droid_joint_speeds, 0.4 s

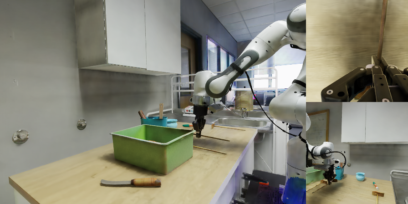R joints -131 25 113 -147 -33 138 9, 437 -122 42, 10 0 -100, 3 100 0, 6. Camera 75 786 292, 59 -81 -6, -81 -59 -4

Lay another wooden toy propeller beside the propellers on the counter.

[0.08, -0.07, -0.11, -0.02, 0.01, 0.10, -0.02, 1.00]
